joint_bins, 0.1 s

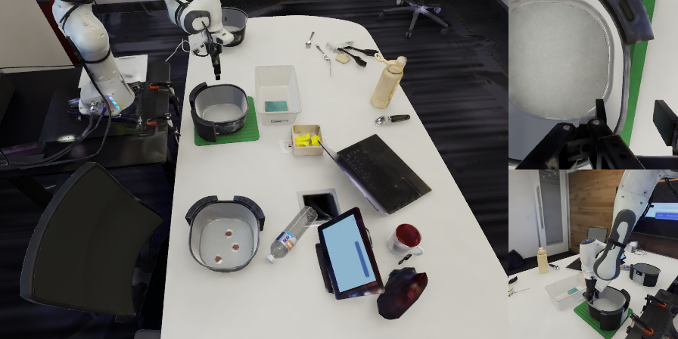R joints 33 22 -13 -143 -10 160 24, 424 125 173, -2 -16 -99, -7 98 -16, 46. Camera 443 -1034 1120, 7 55 -83, 99 -13 0

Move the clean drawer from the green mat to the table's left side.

129 128 128 127 127 128 129 135
